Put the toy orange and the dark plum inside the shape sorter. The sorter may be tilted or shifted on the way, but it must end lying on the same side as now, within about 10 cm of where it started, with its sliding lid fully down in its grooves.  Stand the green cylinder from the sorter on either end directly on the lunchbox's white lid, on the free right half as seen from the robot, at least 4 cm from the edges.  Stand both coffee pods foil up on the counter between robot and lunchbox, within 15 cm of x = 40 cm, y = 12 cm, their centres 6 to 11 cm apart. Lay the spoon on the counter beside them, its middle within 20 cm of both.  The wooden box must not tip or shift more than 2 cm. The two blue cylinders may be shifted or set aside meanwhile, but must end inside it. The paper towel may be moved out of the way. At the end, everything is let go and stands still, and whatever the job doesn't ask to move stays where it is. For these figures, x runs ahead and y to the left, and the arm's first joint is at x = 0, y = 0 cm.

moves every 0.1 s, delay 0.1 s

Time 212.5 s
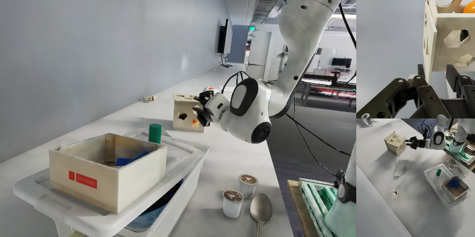C517 R516547470456500590500600500036e599443384

R499497500
R500497500
R500497500
R500497500
R500498500
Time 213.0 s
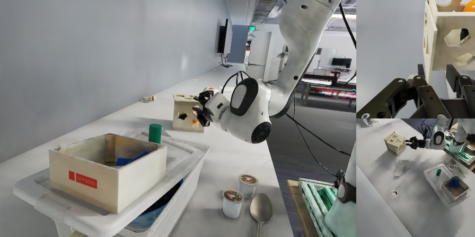C517 R515547470456500590500600500036e599443384

hold
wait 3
R497502508
R494503513501501499500
R493504514
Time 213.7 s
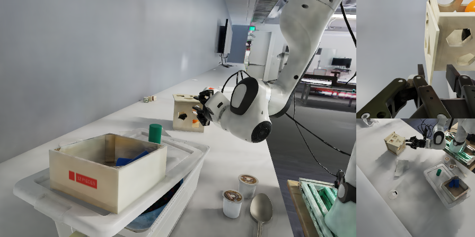C517 R516546471457500590499600500036e599443384

R490506516
R490508516
R490508516
R491508514
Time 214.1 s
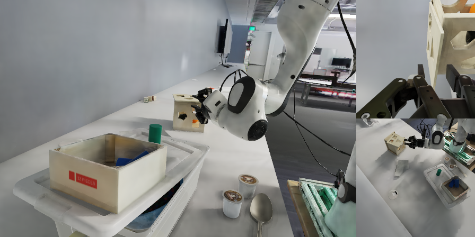C517 R514545474457499590499600501036e598444386

R492508514
R492508514
R492508515
R493508514
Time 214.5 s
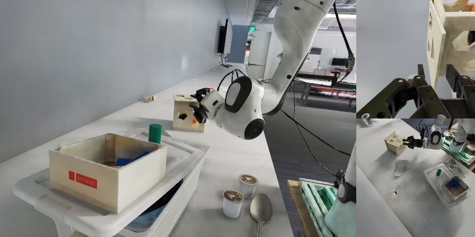C517 R513545476457499590498600500036e597444387

R494507512
R496507509
R497507507
R497507506
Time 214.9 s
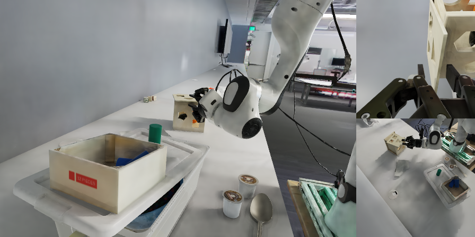C517 R512546478457499590498600500036e596445389

R497507506
R497506506
R497505504
R498503501
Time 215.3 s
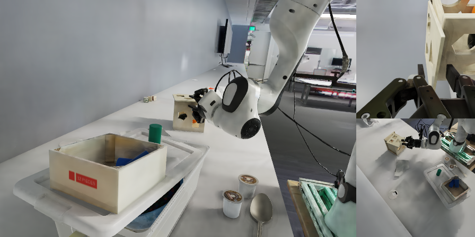C517 R512547480457500590500600500036e596445390

R498501499
R499499498
R500498498
R501498499
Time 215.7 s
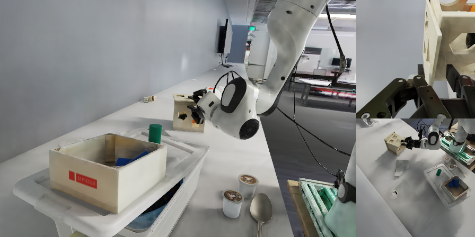C517 R511548480457500590501600500036e595446391

R502498499
R502498499
R502498499
R502498499
R502498499
R502498499500500500463
R502498499500500500463
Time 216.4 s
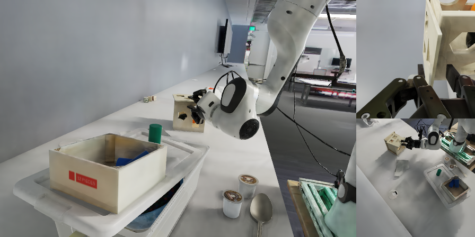C517 R511548480457500590501600500033e595446391

R502498499500500500467
R502498499500500500477
R502499499500500500488
R502500499
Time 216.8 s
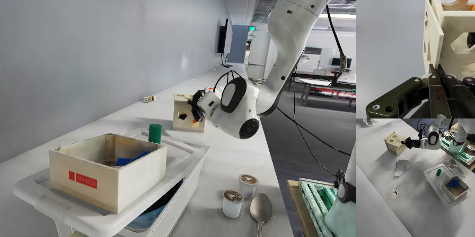C517 R511547480457500590501600501004e595446390

R501485499
R501471500
R503454502499507503496
R506443505498514505496
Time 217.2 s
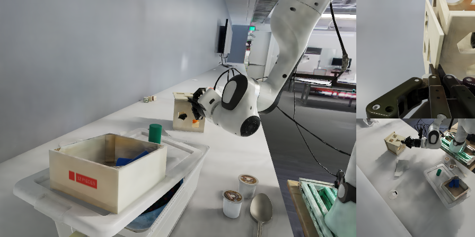C517 R511542480458499591500600501004e598444387

R506449505496520507496
R503459504495522508496
R501471504494523509496
R500480506493523509496
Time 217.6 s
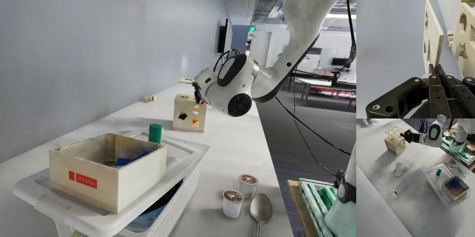C517 R515527481479500598491600498004e604442380

R501483510493524510496
R502483512494525510496
R503485513493525510496
R502488514492525510496
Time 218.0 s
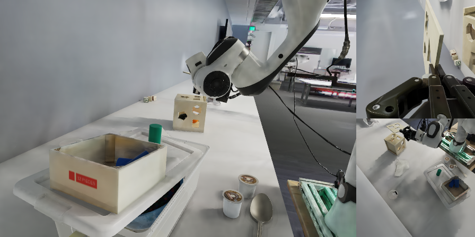C517 R518519483502507600479598494004e603442379

R502491514491525510496
R502492515491524510496
R502494515490524510496
R503495515489524511496
